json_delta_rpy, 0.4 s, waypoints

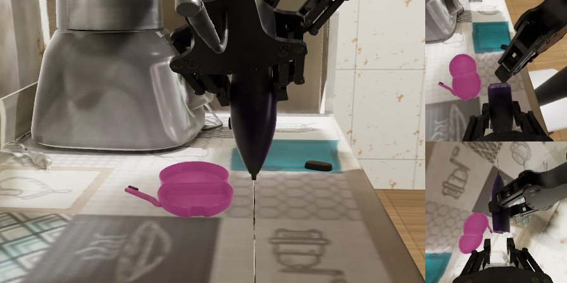R 386 72 171, 48 23 -85, 70 48 53, 24. L 402 115 131, -16 -75 -64, -99 10 13, 35. Camera 395 535 208, 8 -96 -27, -100 -8 -1

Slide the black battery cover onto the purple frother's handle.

{"right": {"position": {"x": -6.8, "y": -45.3, "z": -0.2}, "rotation": {"roll": -0.1, "pitch": 5.1, "yaw": -9.1}, "grip": 0.39}, "left": {"position": {"x": -0.1, "y": 0.0, "z": -0.2}, "grip": 0.00}}
